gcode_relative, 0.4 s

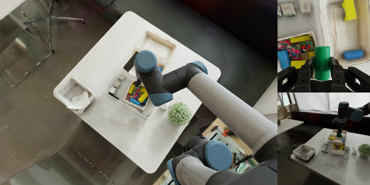R 471 -2 162, 11 -10 -99, 20 -97 12, 27. Camera 274 197 945, 19 -16 -97, -64 -77 0

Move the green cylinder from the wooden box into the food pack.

G91 G1 X14.0 Y-38.2 Z-0.3 A1.4 B0.5 C1.8 S0.0
